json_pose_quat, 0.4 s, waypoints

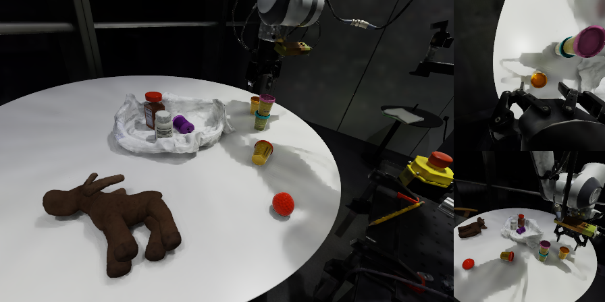R 645 -237 88, 0 0 -100, 20 98 0, 83. Camera 287 464 351, 45 -69 -57, -78 -61 13
{"arm": {"position": [0.645, -0.237, 0.088], "rotation": [0.000, -0.100, -0.995, 0.002], "gripper": 0.083}}

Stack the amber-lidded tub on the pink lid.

{"arm": {"position": [0.645, -0.238, 0.046], "rotation": [-0.001, -0.100, -0.995, 0.002]}}
